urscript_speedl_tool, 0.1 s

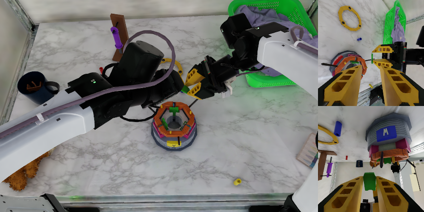R 61 555 334, -77 63 -13, 16 0 -99, 25. L 9 506 310, 50 71 50, 76 -63 13, 36. Camera 696, -4 89 45, 100 5 0

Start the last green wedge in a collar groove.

speedl(in_tool([0.000, 0.000, 0.000, 0.00, 0.00, 0.00]), a=5) # right
rq_move(255) # right
speedl(in_tool([0.000, 0.001, 0.052, 0.00, 0.00, 0.00]), a=5) # left
rq_move(157) # left
